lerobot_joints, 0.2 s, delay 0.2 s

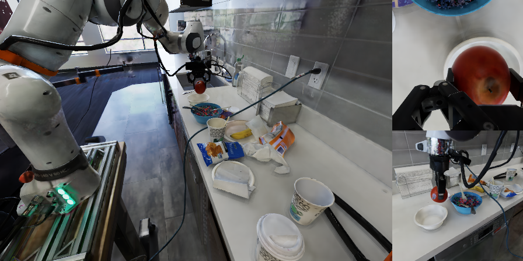R joints 42 44 3 -78 -3 130 -28, 554 532 144, 9 8 -99, -95 30 -6, 66. Camera 315 -445 496, 17 81 -55, 97 -23 -3
{"j1.pos": 41.7, "j2.pos": 44.5, "j3.pos": 2.9, "j4.pos": -78.2, "j5.pos": -3.4, "j6.pos": 130.0, "j7.pos": -27.8, "grip.pos": 75}

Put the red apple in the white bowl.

{"j1.pos": 43.4, "j2.pos": 48.2, "j3.pos": 2.6, "j4.pos": -74.1, "j5.pos": -3.3, "j6.pos": 132.1, "j7.pos": -23.5, "grip.pos": 30}
